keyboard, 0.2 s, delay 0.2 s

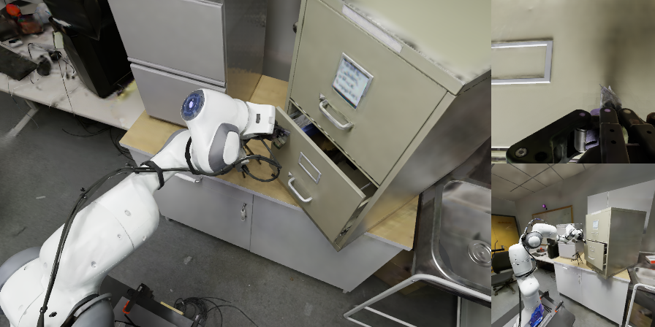R 121 707 576, 66 68 34, -45 -1 89, 0. Camera 1104, 1 83 56, 100 -1 0

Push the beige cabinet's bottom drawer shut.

> d4 w3
